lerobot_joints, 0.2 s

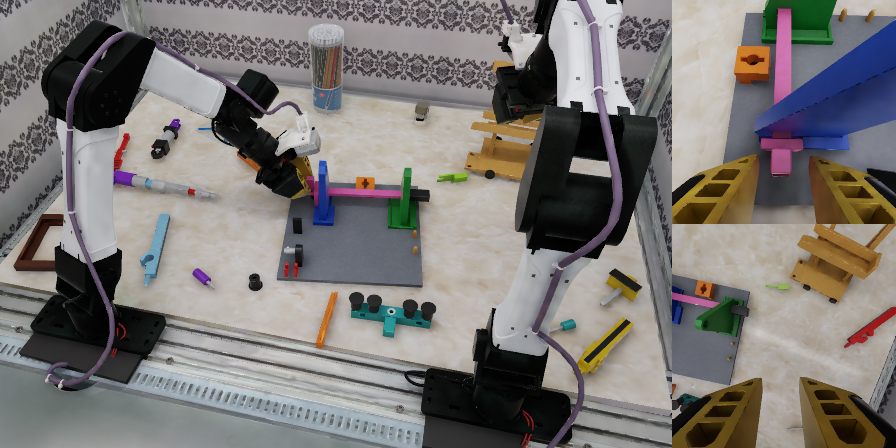R joints 0 86 95 -74 -8 -20, 334 -278 263, 41 15 -90, 37 -93 1, 25. L joints -18 110 65 -19 39 51, 352 64 53, 10 -69 -71, -99 -16 2, 35. Camera -433 -181 755, 69 17 -70, 23 -97 -1
{"right_j1.pos": -0.2, "right_j2.pos": 85.8, "right_j3.pos": 94.7, "right_j4.pos": -74.0, "right_j5.pos": -8.5, "right_j6.pos": -20.4, "right_grip.pos": 27, "left_j1.pos": -17.8, "left_j2.pos": 109.7, "left_j3.pos": 64.7, "left_j4.pos": -19.0, "left_j5.pos": 38.6, "left_j6.pos": 51.2, "left_grip.pos": 37}

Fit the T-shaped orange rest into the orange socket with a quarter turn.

{"right_j1.pos": 4.0, "right_j2.pos": 90.8, "right_j3.pos": 98.0, "right_j4.pos": -71.1, "right_j5.pos": -7.8, "right_j6.pos": -18.3, "right_grip.pos": 28, "left_j1.pos": -16.3, "left_j2.pos": 106.8, "left_j3.pos": 64.8, "left_j4.pos": -21.6, "left_j5.pos": 39.7, "left_j6.pos": 52.8, "left_grip.pos": 38}
